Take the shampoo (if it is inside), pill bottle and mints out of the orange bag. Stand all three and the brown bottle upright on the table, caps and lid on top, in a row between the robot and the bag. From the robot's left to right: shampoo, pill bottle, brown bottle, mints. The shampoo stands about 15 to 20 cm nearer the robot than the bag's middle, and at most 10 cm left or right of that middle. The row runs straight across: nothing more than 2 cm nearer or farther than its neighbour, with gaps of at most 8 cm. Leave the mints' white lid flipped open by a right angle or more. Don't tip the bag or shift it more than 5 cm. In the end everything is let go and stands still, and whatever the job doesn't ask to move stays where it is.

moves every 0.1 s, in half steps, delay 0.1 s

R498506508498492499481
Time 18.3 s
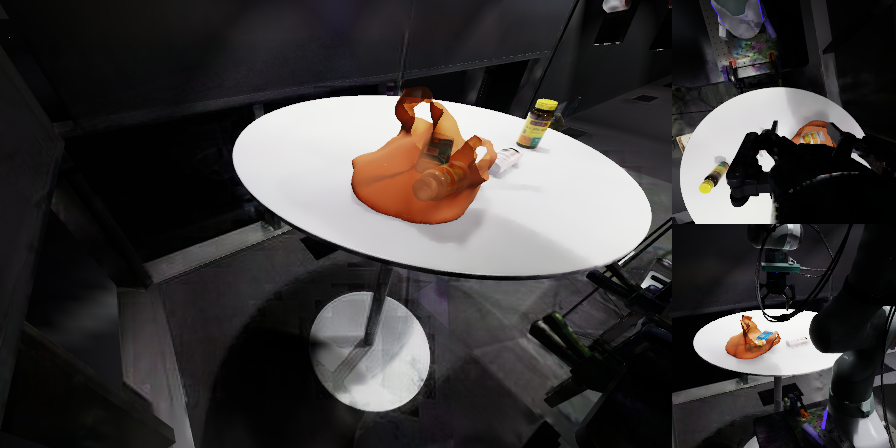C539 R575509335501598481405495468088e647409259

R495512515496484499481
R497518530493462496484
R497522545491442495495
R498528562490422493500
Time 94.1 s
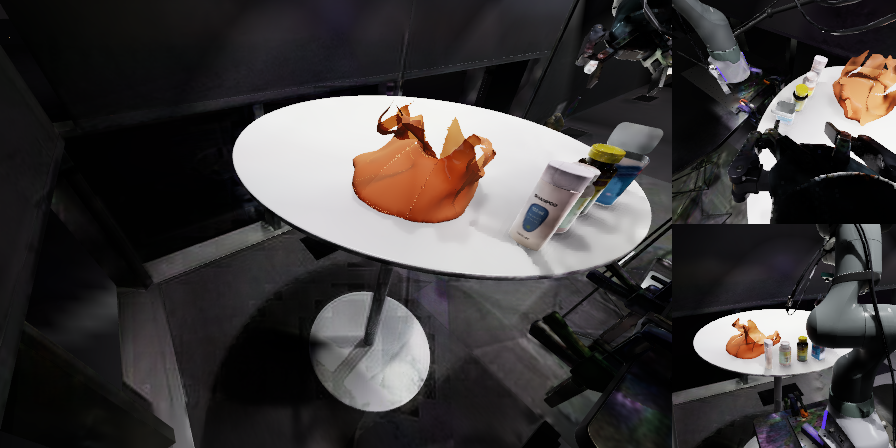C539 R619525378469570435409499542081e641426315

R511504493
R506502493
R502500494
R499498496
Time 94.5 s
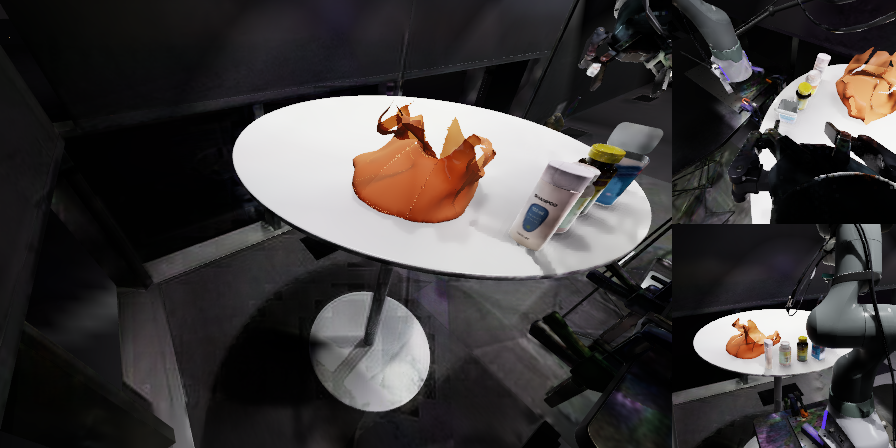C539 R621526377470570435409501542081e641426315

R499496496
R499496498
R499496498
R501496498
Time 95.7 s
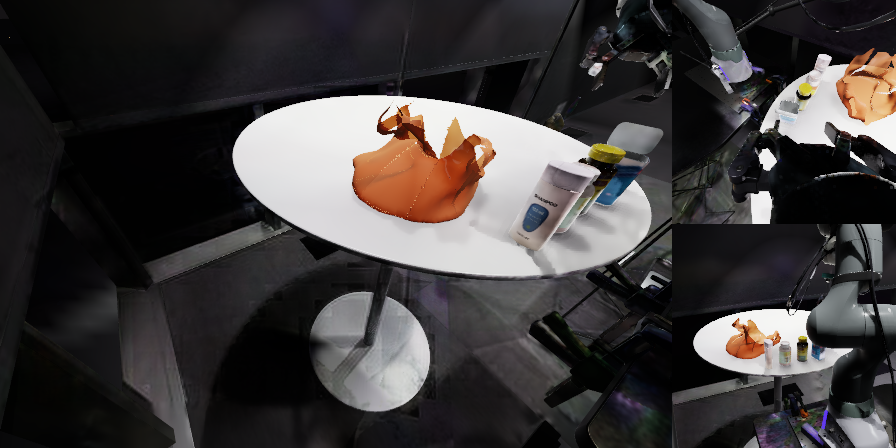C539 R621525377470570435409500542081e641425314

hold
hold
hold
hold
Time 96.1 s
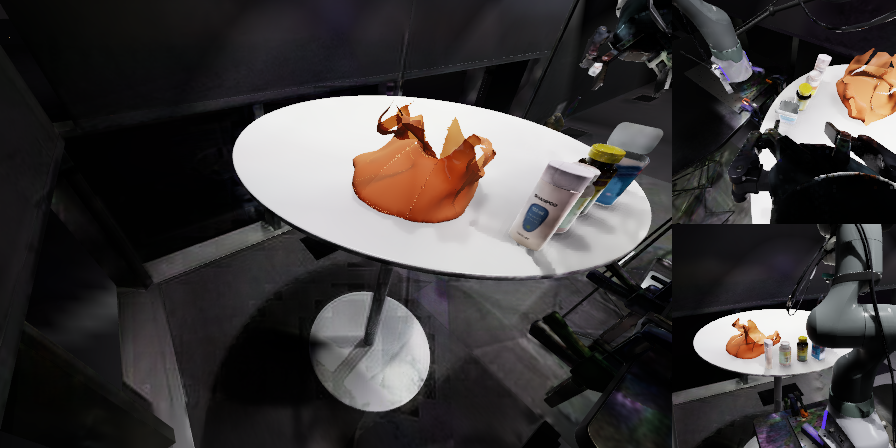C539 R621525377470570435409500542081e641425314

hold
hold
hold
hold
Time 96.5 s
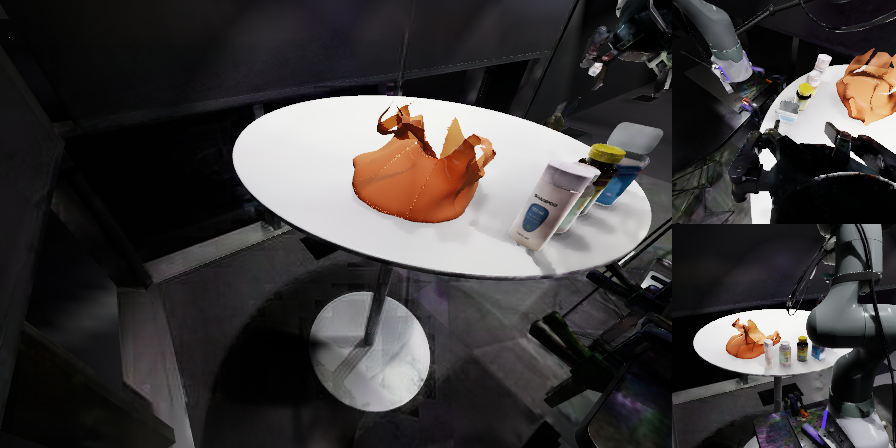C539 R621525377470570435409500542081e641425314

done
